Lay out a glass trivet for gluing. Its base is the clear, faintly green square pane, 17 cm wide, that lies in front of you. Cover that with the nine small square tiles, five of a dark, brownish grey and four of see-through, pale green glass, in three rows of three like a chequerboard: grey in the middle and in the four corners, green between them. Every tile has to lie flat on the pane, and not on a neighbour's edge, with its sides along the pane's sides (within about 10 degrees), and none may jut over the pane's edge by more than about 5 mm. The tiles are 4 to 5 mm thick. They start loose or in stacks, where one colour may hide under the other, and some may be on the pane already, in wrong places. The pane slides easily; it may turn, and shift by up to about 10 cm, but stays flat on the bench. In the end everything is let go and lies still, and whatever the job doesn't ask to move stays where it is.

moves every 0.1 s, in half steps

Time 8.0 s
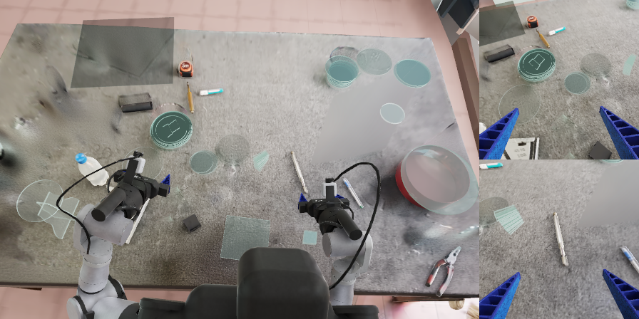C564 R574776349491560579599502510104e581769246 L437743355522557579596503472104e408746257

R501500488490502499462
R500502478482506497462
R501510462468510496476e538484557
R498526442452512497494e634446575
R501548432442514496500
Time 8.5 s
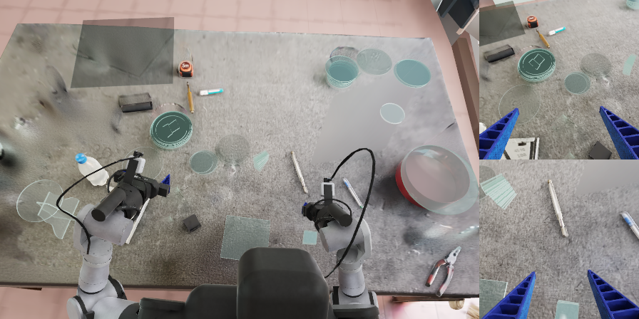C564 R573780339496581559600505501066e594763257 L437743355522557579596503472104e408746257

R508572419433514495500e679358585
R515594409427516495500e603390569
R520596416431518495500e532442550
R510588437448514500500
R507580451458510501500
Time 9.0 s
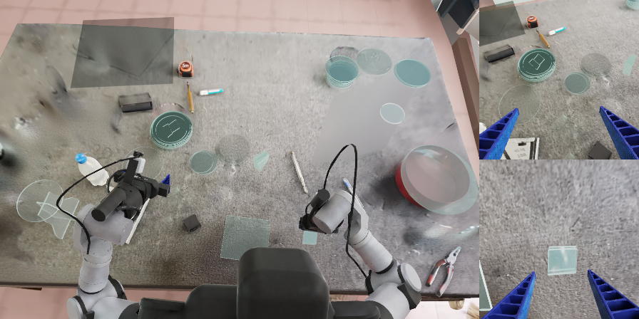C564 R575803319501600508599501487066e614745270 L437743355522557579596503472104e408746257

R500560470476506502500
R499538488490504501500e513482507
R500520496e517478509
R506506500
hold
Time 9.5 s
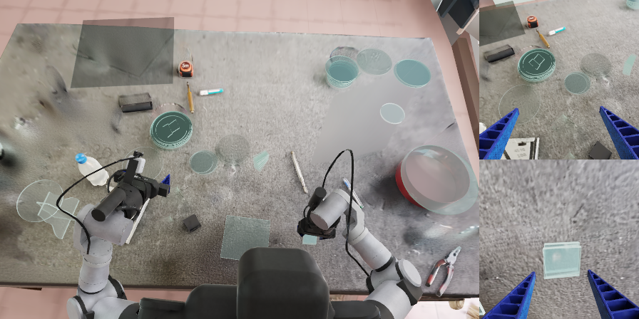C564 R575810316500600499599500484066e614744271 L437743355522557579596503472104e408746257

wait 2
R502510502
R502522504
R502520500
R500514498e517474509
R500508500e517474511
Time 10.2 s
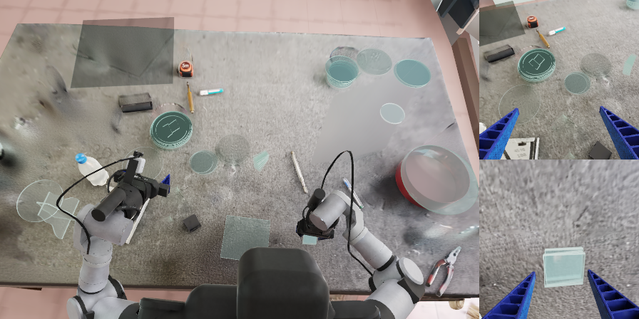C564 R575813317499600499599501484066e615742272 L437743355522557579596503472104e408746257

R506502500
hold
hold
R500500500500498500475
R500500500500498500475
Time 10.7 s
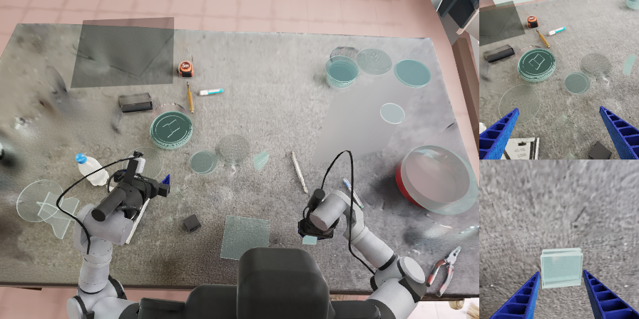C564 R575813317500600499599500485052e616741272 L437743355522557579596503472104e408746257

R500498500500500500486
R500498500502500500493e513476511
R498490500500500500493e515468515
R498482500500498498493
R468474498
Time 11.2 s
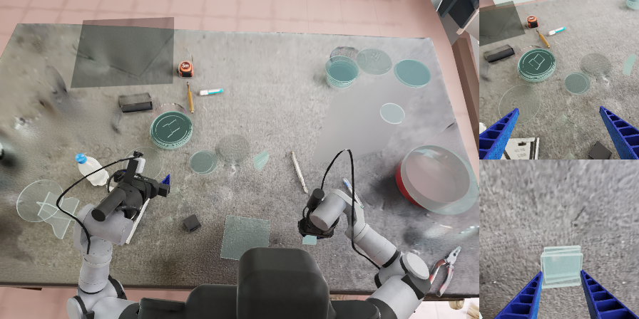C564 R575812317500600500599500485049e617737274 L437743355522557579596503472104e408746257

R438468496
R395478496e456494555
R375490493500496502490e436496565
R367498490500494500490
R369504491
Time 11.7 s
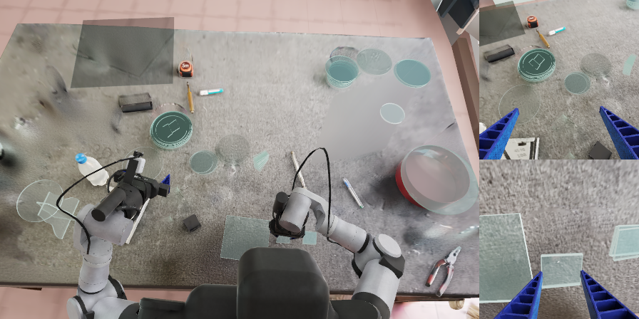C564 R548807315500600500599500486049e603739287 L437743355522557579596503472104e408746257

R389518492500498500490
R411530492e434494533
R452532495e468484524
R484526499
R500516498
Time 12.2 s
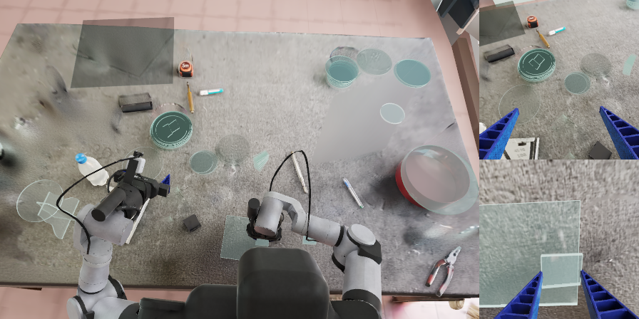C564 R529813314500600500599500487049e588740293 L437743355522557579596503472104e408746257

R500506498
hold
hold
R500510500500498500490
R502516500
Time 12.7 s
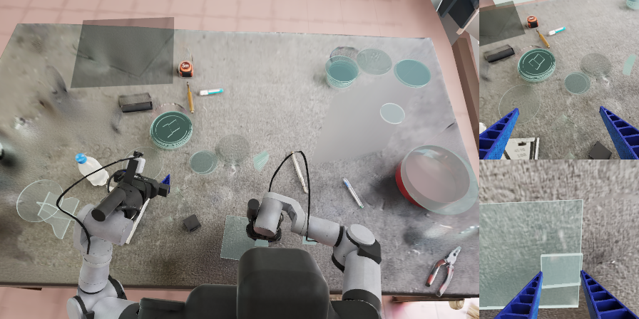C564 R529814314500600500599500488049e587740293 L437743355522557579596503472104e408746257

R502514500
R500510498e505488508
R500504500500500500514e505482512
R504502502500500500510
R502502500500500500506
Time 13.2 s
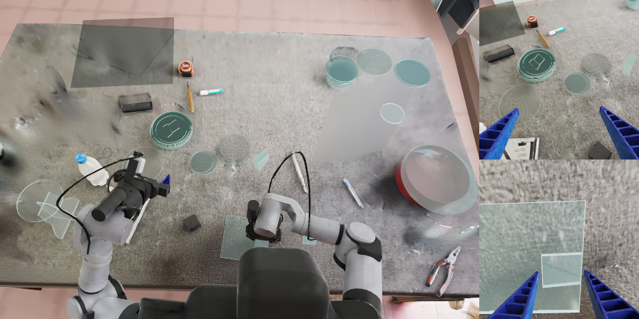C564 R529816314500600500599500488058e588738294 L437743355522557579596503472104e408746257

hold
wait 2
R504488500
R504476500
R530464504
R561458506500502502500
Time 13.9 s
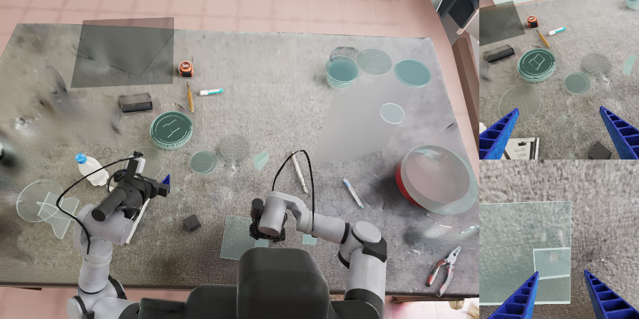C564 R532812314500600500599500488058e591737295 L437743355522557579596503472104e408746257

R597470507500504500505e587460482
R619486507500502500505e598460467
R631498507
R629502505500502500500
R609510504
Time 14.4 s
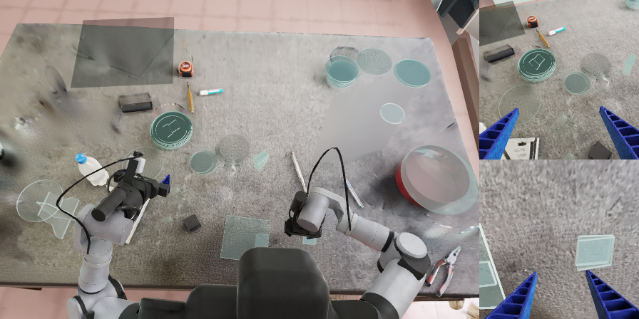C564 R563808316501600500599499486062e615727285 L437743355522557579596503472104e408746257

R590516503500504500500
R552518500
R522514500
R504508502
hold
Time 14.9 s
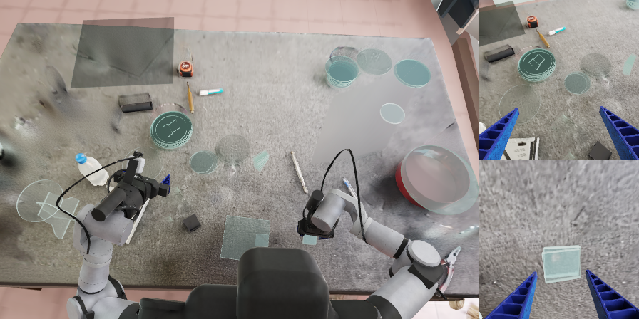C564 R575811317500600500599500485062e621725279 L437743355522557579596503472104e408746257

hold
hold
R500510498500492500500
R500518496500482500500
R500516494498488500500
R500510496498496500500
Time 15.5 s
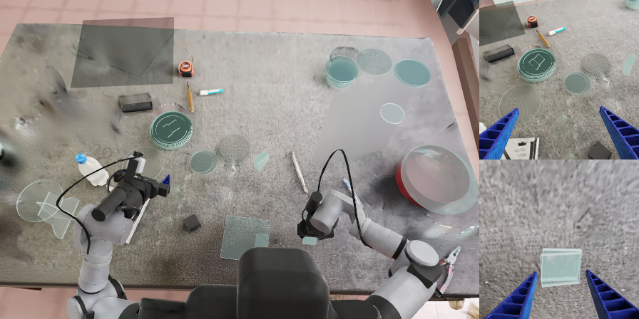C564 R575814316501600500600499493062e621726279 L437743355522557579596503472104e408746257

R498506500
hold
hold
hold
hold
R500500500502500502478
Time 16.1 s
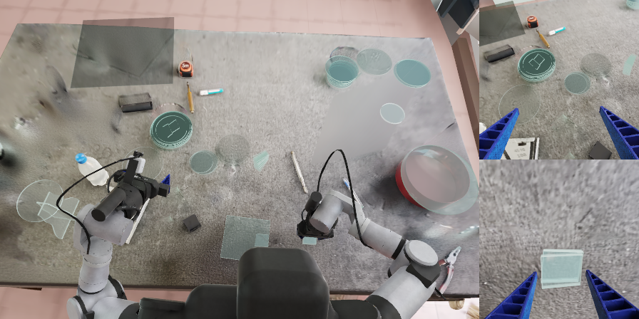C564 R575815316500600500600500493058e620726279 L437743355522557579596503472104e408746257

R500500500502500502478
R502498500500500500488
R500498500500500500493
R498490500500500500493
R496480500500500500493
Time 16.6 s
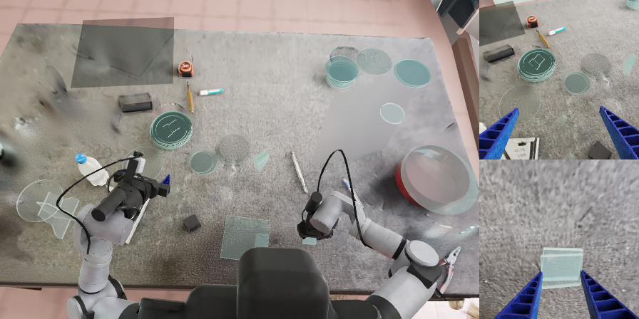C564 R575814316500600499600500493049e620726280 L437743355522557579596503472104e408746257

R476470508
R459466511
R425476517500502502490
R407488523
R392496528500502500490
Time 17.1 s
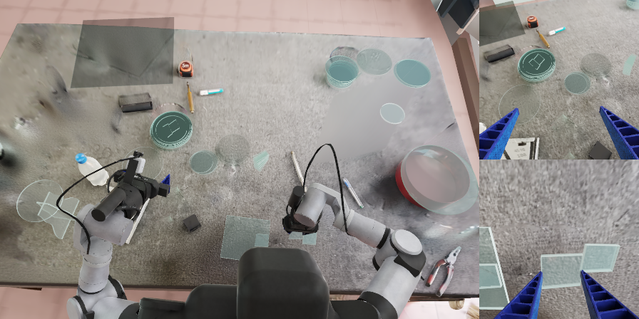C564 R558808320500600499600500491048e609728288 L437743355522557579596503472104e408746257

R386498530
R380500531502502500490
R382500531502504500490
R390502528
R400504527500504498490
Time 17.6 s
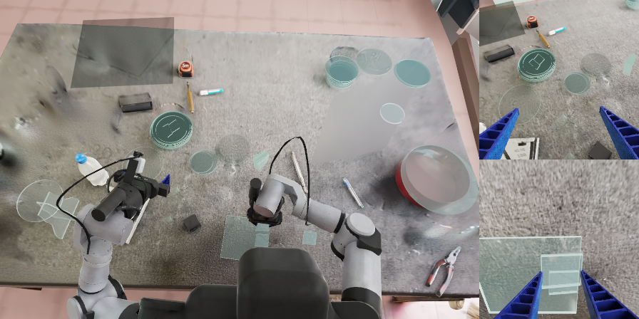C564 R527808327500600500599500489048e583731300 L437743355522557579596503472104e408746257

R421516522
R439526518
R471526512
R490520505
R500512502
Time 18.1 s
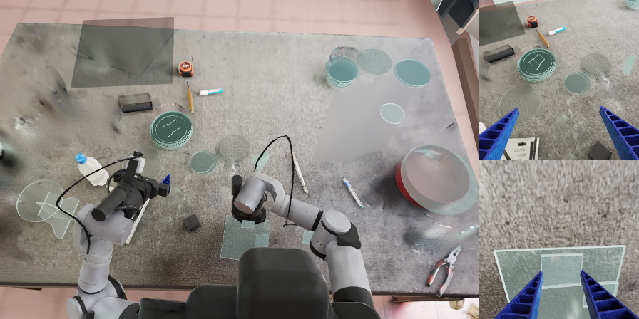C564 R516813331500600500599500488048e569732301 L437743355522557579596503472104e408746257

R500504500
hold
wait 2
R500508500500502500490
R500516500500504500490
R500516498
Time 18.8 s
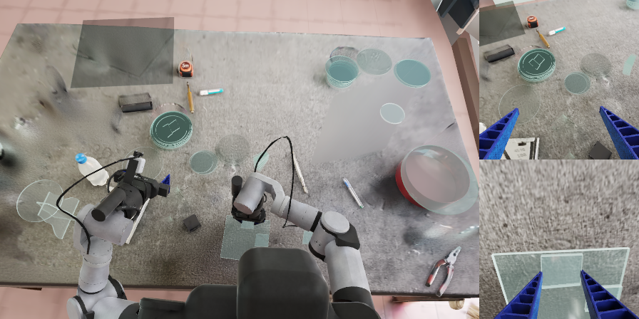C564 R516815331500600500599500487048e568732301 L437743355522557579596503472104e408746257

R500510500
R500506500500500500514
R502504500500500500510
R500502498500500500506
hold
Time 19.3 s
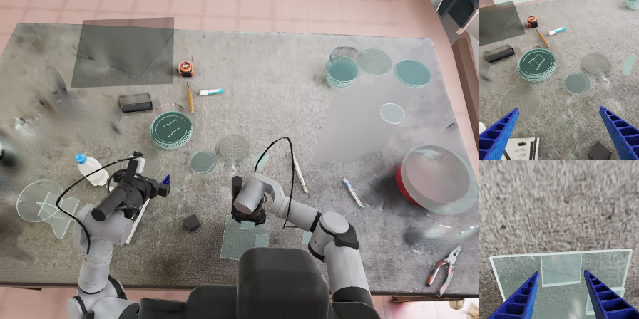C564 R515816331500600500599500486058e569733300 L437743355522557579596503472104e408746257

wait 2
R502490500
R502480500
R522468496
R541464491
R571476483500498502505
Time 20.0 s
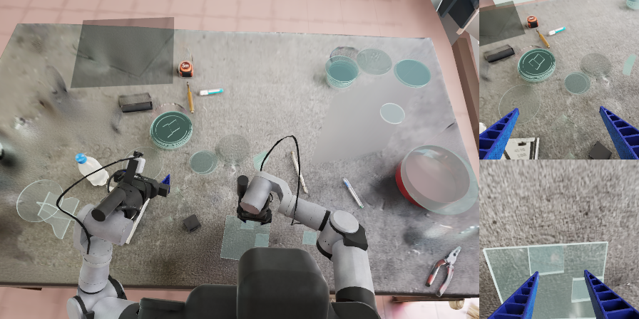C564 R520810330501600500599499486058e574731301 L437743355522557579596503472104e408746257

R586486476500496502505
R606496470
R614498470500496500500
R620500467498494500500
R618498467498494502500
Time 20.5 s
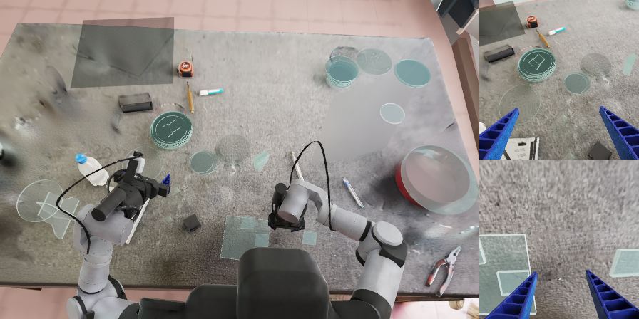C564 R552809322500600500600500490062e604729292 L437743355522557579596503472104e408746257

R610500470
R602502473500498500500
R580510476
R563518481500498500500
R533518490
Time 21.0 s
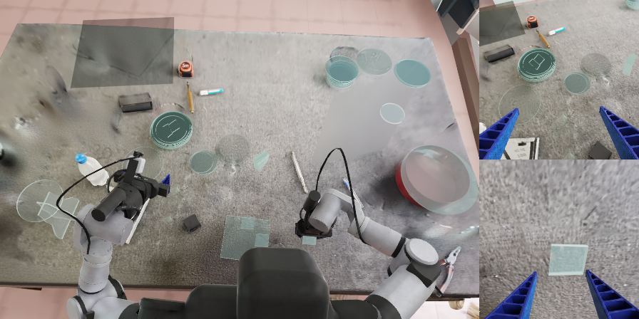C564 R573811317500600500600500493062e620725280 L437743355522557579596503472104e408746257

R516514497
R504508500
R504502500
hold
hold
R502508504500508500500
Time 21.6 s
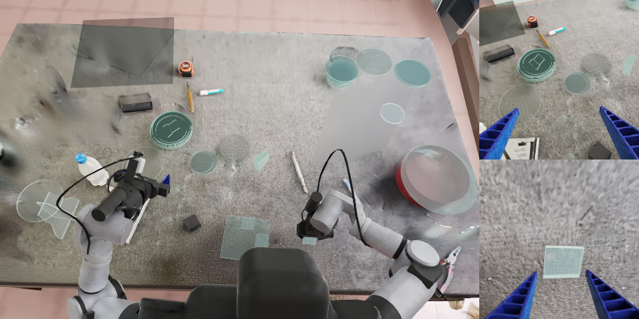C564 R575813316500600500600500492062e621725279 L437743355522557579596503472104e408746257

R504518506500518500500
R502516504500514500500
R502510502
R500504502
hold
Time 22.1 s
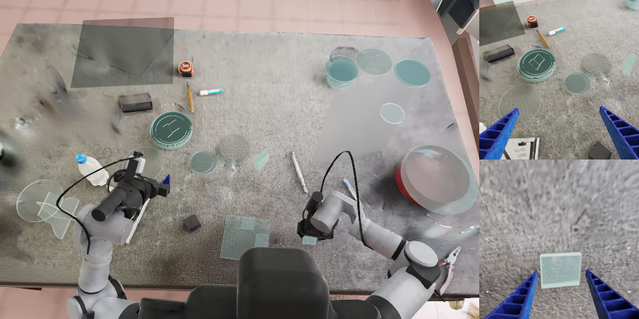C564 R575816317500600500599500484062e620727279 L437743355522557579596503472104e408746257

hold
hold
R498500500500500500479
R498502500500500500479
R500500500500500500488
R500500500500500500493
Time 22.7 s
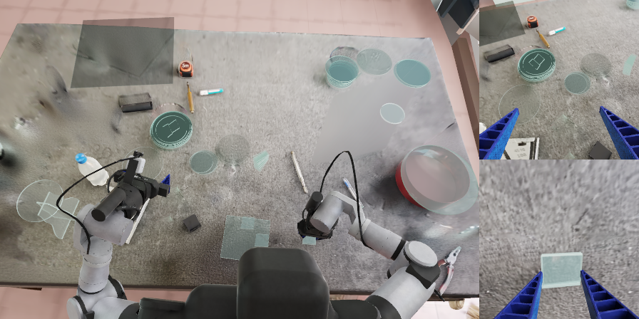C564 R575816317500600500599500485049e620727279 L437743355522557579596503472104e408746257

R500488500500500500493
R498478500500500500493
R476464496
R453456489
R421468484
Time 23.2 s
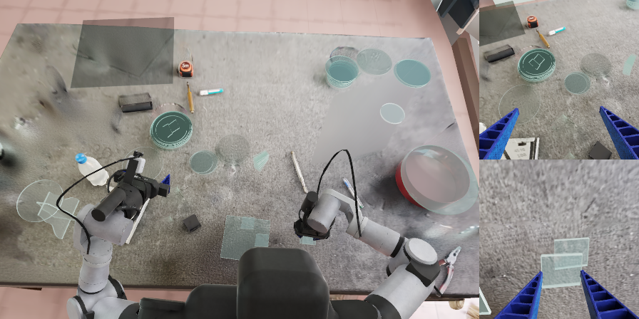C564 R571810315501600499599499484049e620725281 L437743355522557579596503472104e408746257

R400484479
R382494470
R373498469500494500490
R367498467500494500490
R369498469
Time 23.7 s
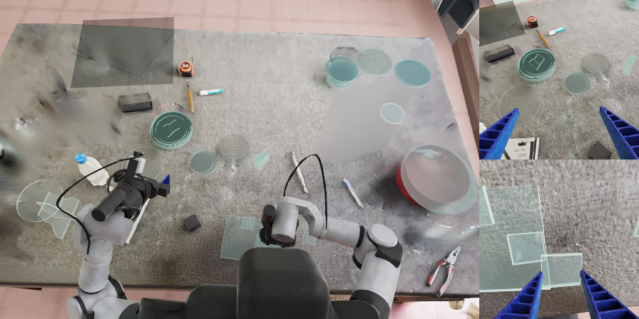C564 R540808308500600500599500485049e600734292 L437743355522557579596503472104e408746257

R380500471
R392504474500496500490
R414514480
R433524485e439496514
R463524493e467488512
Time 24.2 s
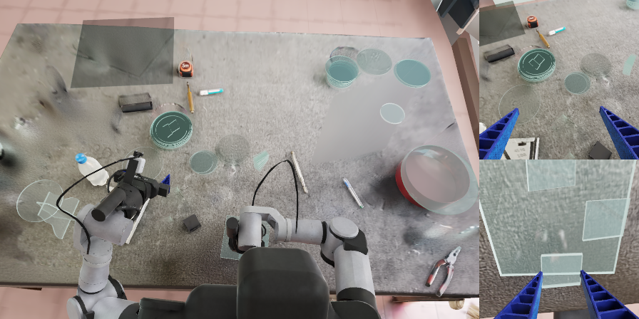C564 R513812302500600500599500487048e577737297 L437743355522557579596503472104e408746257

R490518499
R500510500
hold
hold
hold
R498508498
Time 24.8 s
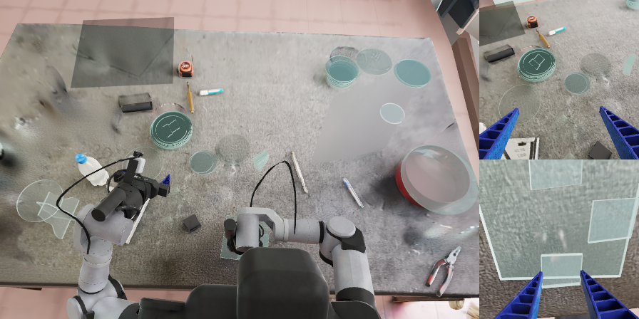C564 R512814302500600500599500487048e575737298 L437743355522557579596503472104e408746257

R498516498
R500514498
R502508500
R500504500500500500514e502488506
R500502500500500500510e501486508
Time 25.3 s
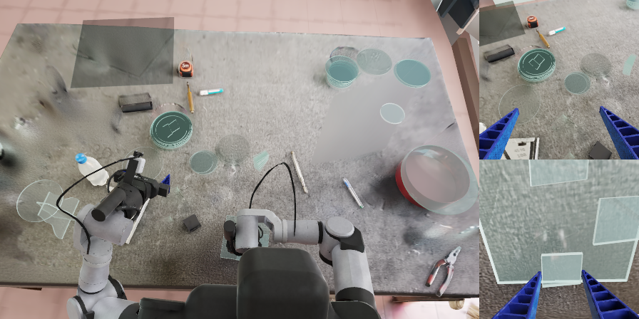C564 R511816301500600499599500487052e575737298 L437743355522557579596503472104e408746257

R504500504502500500506
hold
hold
hold
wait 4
R500490500
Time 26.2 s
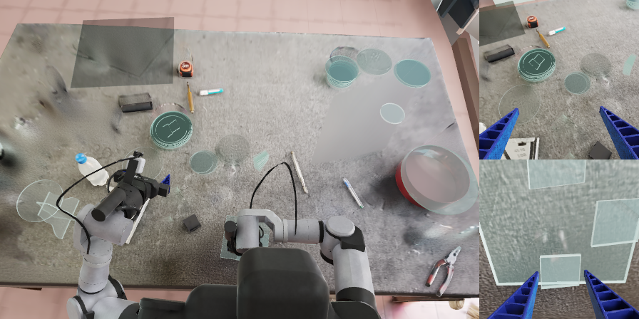C564 R512816301500600500599500487058e576736298 L437743355522557579596503472104e408746257

R502480500
R523468506
R545462513504500500500
R574474521510500499505
R592488521512500499505
